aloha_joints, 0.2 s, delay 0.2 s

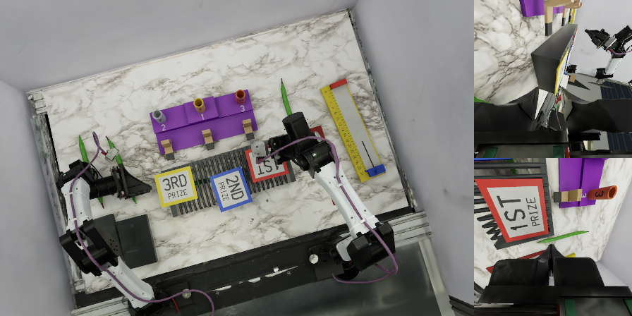R joints 12 96 78 -49 -15 -74, 379 -209 137, 33 34 -88, 94 -7 32, 0. L joints 14 137 98 -82 67 30, 361 245 73, 3 -94 -35, 5 -35 93, 46. Camera 236 -21 1342, 11 -3 -99, -27 -96 0
[0.248, 2.387, 1.718, -1.424, 1.164, 0.528, 0.52, 0.216, 1.670, 1.369, -0.850, -0.254, -1.293, 0.00]

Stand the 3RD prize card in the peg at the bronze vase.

[0.253, 2.375, 1.717, -1.441, 1.215, 0.550, 0.51, 0.215, 1.662, 1.403, -0.913, -0.332, -1.365, 0.00]
